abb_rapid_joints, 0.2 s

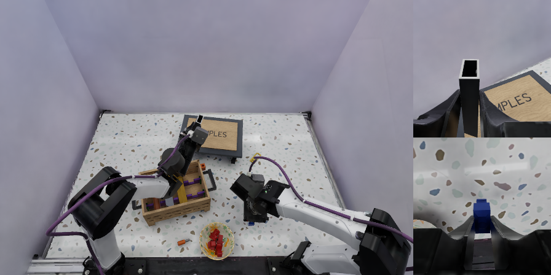R joints 48 74 46 -51 16 50, 157 -159 70, 30 -5 -95, -8 -100 3, 20. L joints -39 104 49 71 -16 25, 435 39 255, 90 -36 26, -26 -91 -33, 20. Camera -110 21 871, 62 -2 -78, -2 -100 2
T_ROB_R: MoveAbsJ [47.8,74.4,45.6,-51.2,15.7,50.3], vmax, fine, tool0;
T_ROB_R: g_MoveTo 19.7;
T_ROB_L: MoveAbsJ [-38.8,103.6,48.8,71.0,-16.1,25.1], vmax, fine, tool0;
T_ROB_L: g_MoveTo 20.0;

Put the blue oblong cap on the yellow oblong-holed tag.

T_ROB_R: MoveAbsJ [32.3,84.1,53.7,-46.4,13.2,43.7], vmax, fine, tool0;
T_ROB_R: g_MoveTo 0.0;
T_ROB_L: g_MoveTo 0.0;
